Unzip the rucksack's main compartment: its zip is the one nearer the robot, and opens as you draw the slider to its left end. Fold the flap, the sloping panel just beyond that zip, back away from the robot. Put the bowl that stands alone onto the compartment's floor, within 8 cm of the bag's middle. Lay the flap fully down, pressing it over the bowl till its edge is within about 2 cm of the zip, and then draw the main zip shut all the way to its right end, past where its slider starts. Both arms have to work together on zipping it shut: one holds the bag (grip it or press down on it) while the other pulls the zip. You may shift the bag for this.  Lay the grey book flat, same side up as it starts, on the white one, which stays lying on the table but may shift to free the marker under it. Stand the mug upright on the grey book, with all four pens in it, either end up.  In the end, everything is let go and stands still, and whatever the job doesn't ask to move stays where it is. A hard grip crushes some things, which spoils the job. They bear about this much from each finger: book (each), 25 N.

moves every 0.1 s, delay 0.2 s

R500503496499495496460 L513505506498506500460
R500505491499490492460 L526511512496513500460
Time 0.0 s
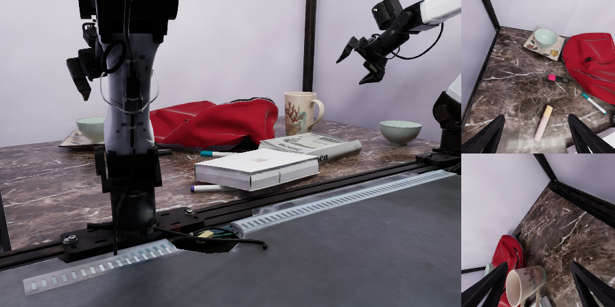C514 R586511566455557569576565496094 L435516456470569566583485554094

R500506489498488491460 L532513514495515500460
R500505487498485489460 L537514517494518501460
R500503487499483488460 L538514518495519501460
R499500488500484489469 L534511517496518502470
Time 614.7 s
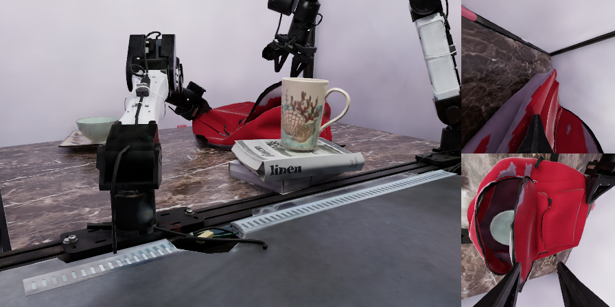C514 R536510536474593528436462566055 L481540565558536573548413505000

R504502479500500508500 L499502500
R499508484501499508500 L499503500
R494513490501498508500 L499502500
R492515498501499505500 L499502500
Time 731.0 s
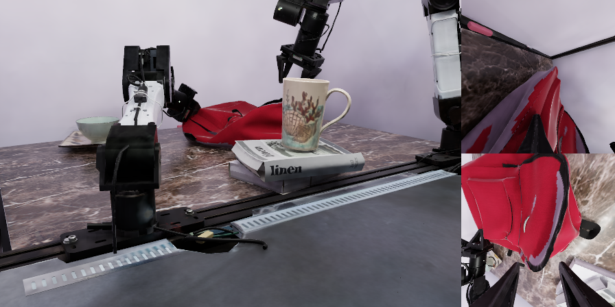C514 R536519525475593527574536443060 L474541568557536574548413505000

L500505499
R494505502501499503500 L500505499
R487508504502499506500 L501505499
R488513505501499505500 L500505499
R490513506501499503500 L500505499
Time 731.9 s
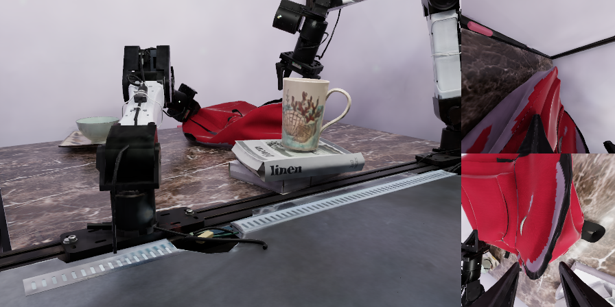C514 R535524525475593528574537444060 L474541568557536574548413505000

R492501512 L500505499
R491495514 L500505499
R492492513499502501500 L500505499
R493491512498503501500 L500505499
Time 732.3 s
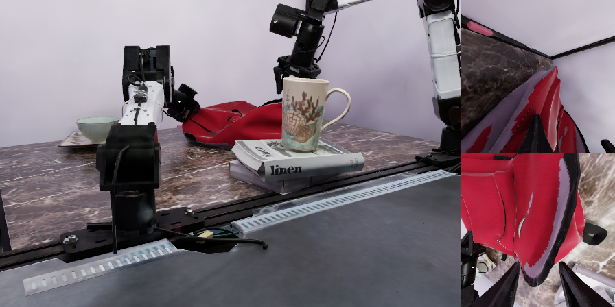C514 R534526527477593527575535444060 L474541568557536574548413505000

R494492512497506501500 L501505499
R495492512496508501500 L500505499
R495491513496508502500 L500505499
R495491513496508502500 L500505499
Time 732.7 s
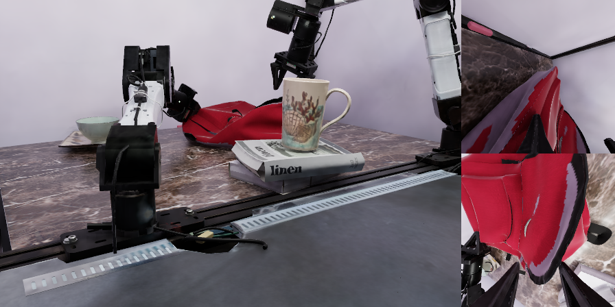C514 R532523529477593528574535443060 L474542568557536574548413505000

R493490513497505502500 L501504499
R491489513498504502500 L500504499
R489489513499503503500 L500504499
R489489513499502503500 L500504499
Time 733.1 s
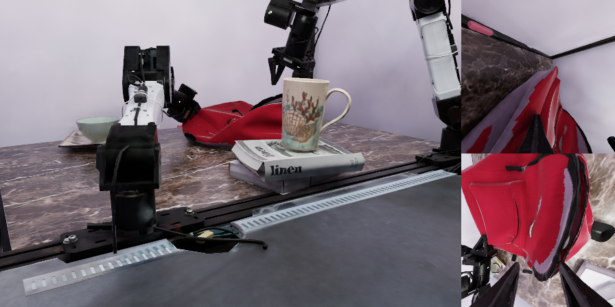C514 R530519531476593528571536439060 L474542568557536574548413505000

R493492511498502502500 L500504499
R495496510 L500504499
R498499507 L500504499
R499501506 L500504499
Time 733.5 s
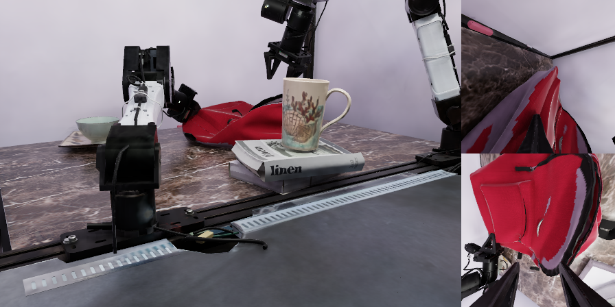C514 R528516533475592529569538439060 L474542568557536574548413505000

R498500506 L500504499
R497500506 L500503499
R498500505 L500504499
R499500503 L500504499
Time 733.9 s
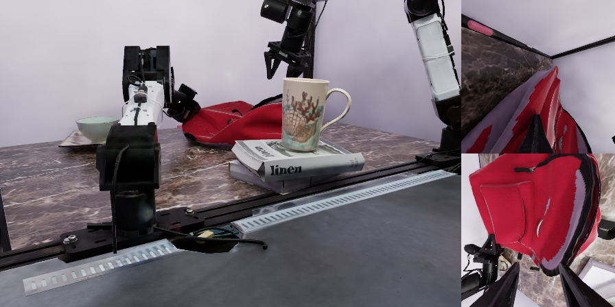C514 R528517534475593528569537438060 L474542568557536574548413505000

L500504499
L500504499
L500504499
L500503499
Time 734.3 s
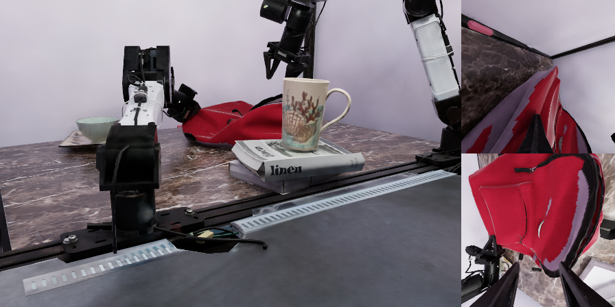C514 R528517535475593527569537437060 L474542568557536574548413505000

L500503499
R494491502507500505500 L500504499
R488482504514500511500 L500504499
R495481497519498515500 L500503499
R504480488522496517500 L500504499
R508480480519495517500 L500503499
R504480482517495517500 L500504499
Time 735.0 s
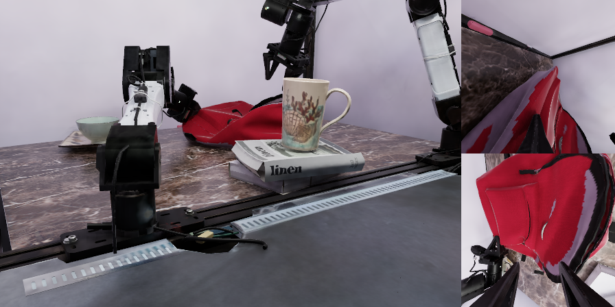C514 R529519534471589534568544441060 L474542568557536574548413505000

R502493488511497512500 L500504499
R504509490506498506500 L500503499
R502511496503500503500 L500503499
R501508499501502502500 L500504499
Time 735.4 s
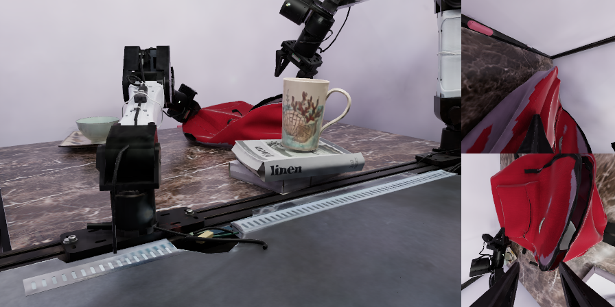C514 R533518528461583540565555448060 L474542568557536574548413505000

R496499504500503504500 L500504499
R494498507500504504500 L500504499
R492499509500504504500 L500503499
R490499511500504503500 L500504499
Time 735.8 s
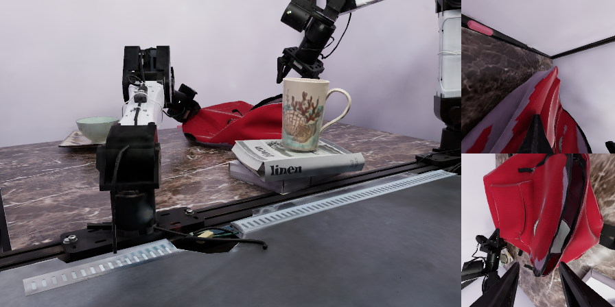C514 R533521528463584540565554447060 L474542568557536574548413505000

R489496512500503503500 L500504499
R488492512501501503500 L500504499
R489491510 L500503499
R490492509 L500503499
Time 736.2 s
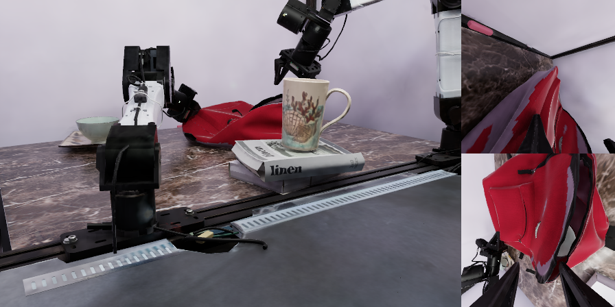C514 R531521531463584541564554445060 L474542568557536574548413505000

R491493509500499500500 L500503499
R492494509 L500503499
R492493509 L500503499
R493493508 L500503499
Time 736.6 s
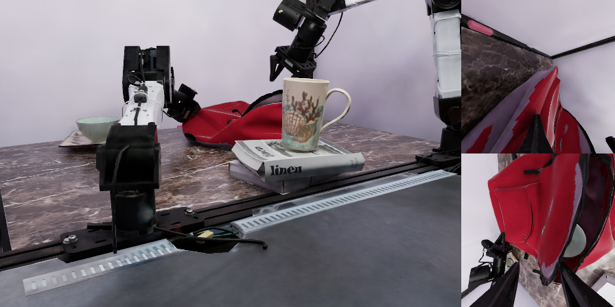C514 R528519534463584541563555444060 L474542568557536574548413505000

R493491509 L500504499
R492490509 L500503499
R491489510502499500500 L500503499
R490490510502500501500 L500503499
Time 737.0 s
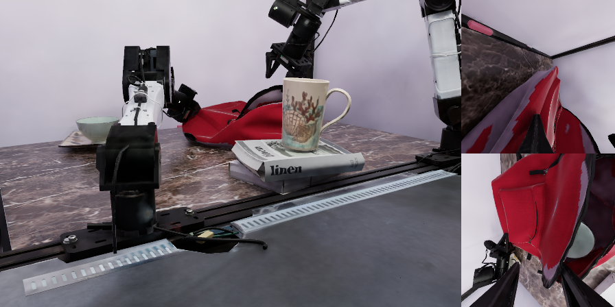C514 R526516537463584540562555444060 L474542568557536574548413505000

R489490510 L500503499
R489489511502500502500 L500504499
R492491509 L500503499
R496494505 L500503499
